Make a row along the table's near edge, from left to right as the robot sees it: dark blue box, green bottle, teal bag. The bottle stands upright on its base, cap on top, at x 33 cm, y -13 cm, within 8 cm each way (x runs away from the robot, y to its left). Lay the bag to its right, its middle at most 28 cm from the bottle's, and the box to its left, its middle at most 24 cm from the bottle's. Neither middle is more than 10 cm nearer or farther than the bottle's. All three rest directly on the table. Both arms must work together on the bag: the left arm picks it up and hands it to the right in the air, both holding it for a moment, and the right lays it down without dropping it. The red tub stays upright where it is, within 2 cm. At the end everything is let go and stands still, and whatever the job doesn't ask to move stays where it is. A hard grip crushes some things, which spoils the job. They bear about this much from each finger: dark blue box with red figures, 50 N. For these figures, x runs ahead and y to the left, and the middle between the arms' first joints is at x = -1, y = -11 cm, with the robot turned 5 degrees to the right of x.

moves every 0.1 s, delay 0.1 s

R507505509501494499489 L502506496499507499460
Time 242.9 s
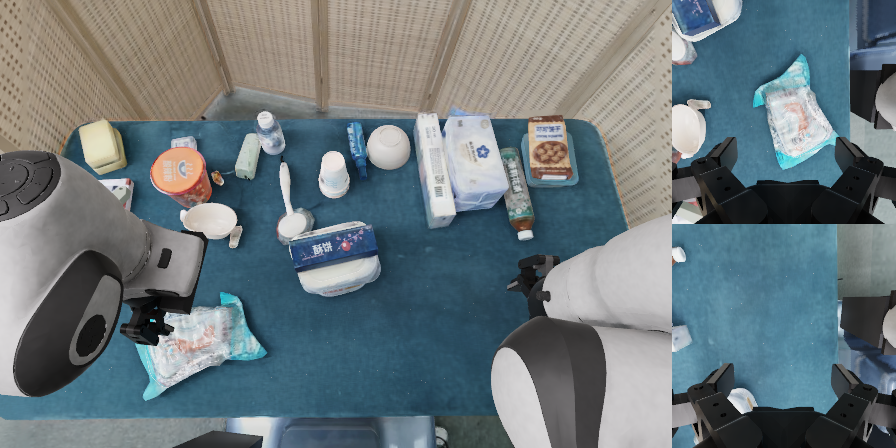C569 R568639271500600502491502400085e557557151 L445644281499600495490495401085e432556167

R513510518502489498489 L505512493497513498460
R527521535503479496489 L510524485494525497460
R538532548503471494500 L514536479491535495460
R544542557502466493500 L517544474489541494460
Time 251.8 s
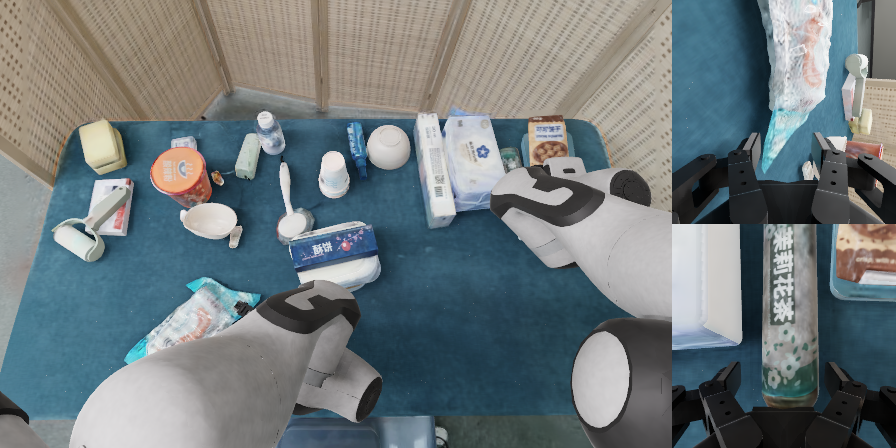C569 R611707342499595532600501503074e576574245 L458701286431556547453417530046e461557229

R506514515 L495521503
R506510513502500499460 L497519502497499499500
R506506512502500500460 L498517501497499498500
R506505512502500500460 L498516501497499498500
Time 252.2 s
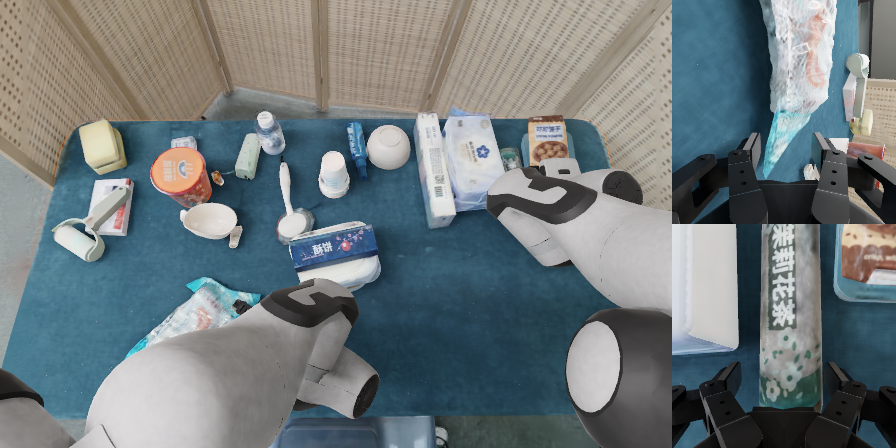C569 R611709344499595532600500503066e577576247 L457703286431555547453417530046e462558230

R505506511502500500460 L498515501497499498500
R504506510502500500460 L498515500498499499500
R504506508502500500460 L498515500
R503506507501501499460 L498513500
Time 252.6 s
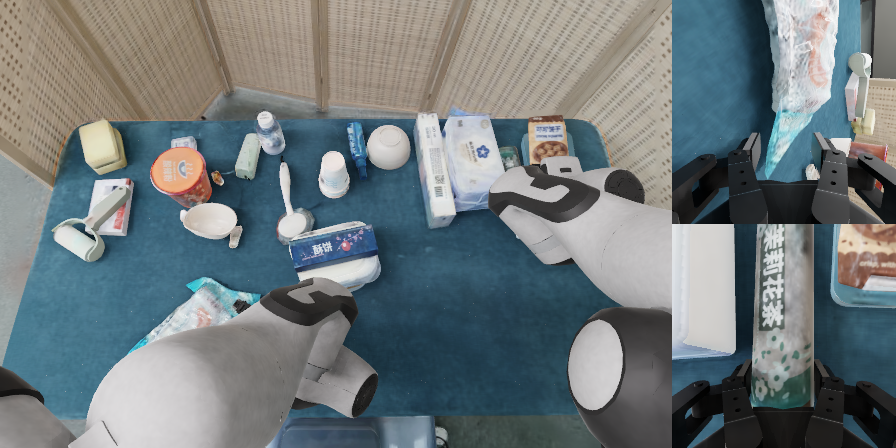C569 R612709345498594533600501503049e578577248 L457704287432556546453417531046e462559231

R503506506 L499511500
R502506505 L500506500
R502506504 L501502501
R502506503
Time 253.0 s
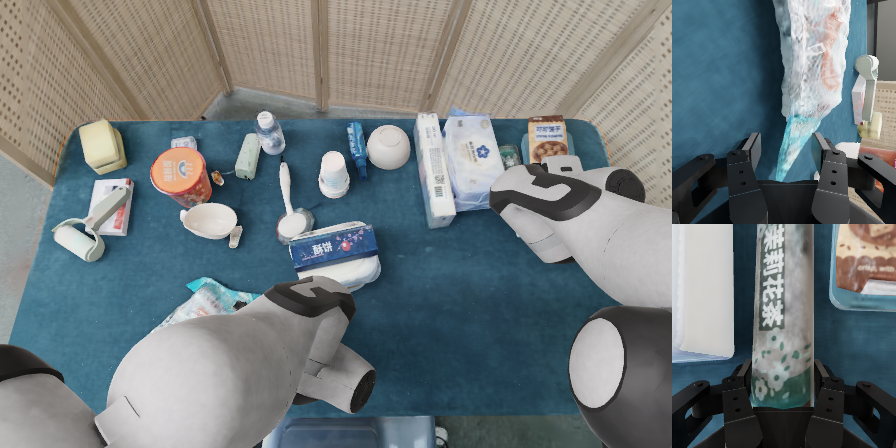C569 R612709346498594533600501503049e578577248 L456707286431557545452418531046e463560234

R501506503 L501498500
R501506502 L501498500
R501506502 L501498500
R501506502 L501498500
R501506502 L501498500
R501506502 L501498500
R501506502 L501498500
R501506502 L501498500
R501506502 L501498500
R501506502 L501498500
R501506501 L501498500
R501506501 L501498500
R501502498 L499498502
R501498494 L498498503
R501489486 L494498505
R502481479 L490498507
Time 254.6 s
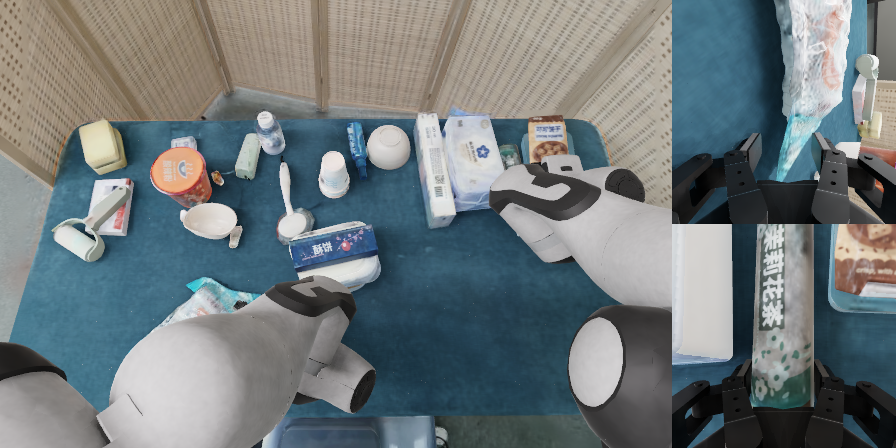C569 R612709346498594534600500503049e578577248 L456707287431557545452418531046e463561234

R502466466497504502490 L487498508
R501451454494505504490 L484498507
R499436445491507506490 L483499506
R500500500500500500490 L500500500500500500500
